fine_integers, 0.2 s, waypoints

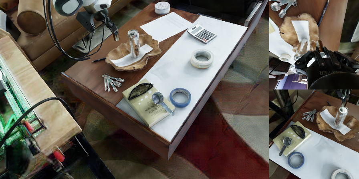R 573 165 153, 36 -3 -93, 10 99 1, 31. Camera 158 -594 721, 33 53 -78, 76 -64 -11
57256,16459,15306,1465,27653,-193,3135

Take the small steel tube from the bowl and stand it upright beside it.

59937,21567,13277,-1920,27673,273,1207
